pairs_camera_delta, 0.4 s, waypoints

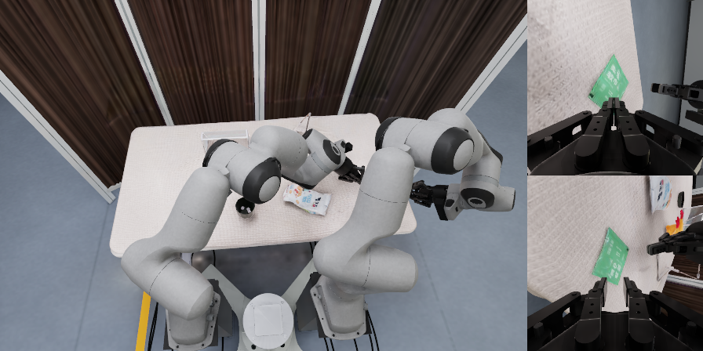R 557 68 1176, -68 -2 74, -52 -69 -50, 22. L 398 25 1214, 75 52 41, 59 -27 -76, 1. Camera 1113, 0 -53 -85

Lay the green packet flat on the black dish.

R: position x=-6 y=+17 z=+32 grip=+1 | L: position x=+10 y=+24 z=+35 rotation rx=-0.1 ry=+0.0 rz=+0.0 grip=-1
